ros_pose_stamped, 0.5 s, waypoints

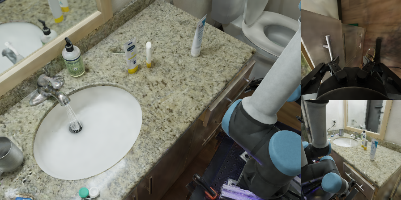R 158 -342 -119, 54 10 -84, -84 12 -53, 83. Camera 144 503 921, 31 -48 -82, -84 -54 0
pose: {position: {x: 0.1583, y: -0.3421, z: -0.1194}, orientation: {x: -0.645, y: 0.709, z: -0.151, w: 0.242}}
gripper: {position: 0.0833}

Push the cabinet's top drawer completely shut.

pose: {position: {x: 0.2000, y: -0.3487, z: -0.1198}, orientation: {x: -0.642, y: 0.714, z: -0.153, w: 0.235}}
gripper: {position: 0.0830}
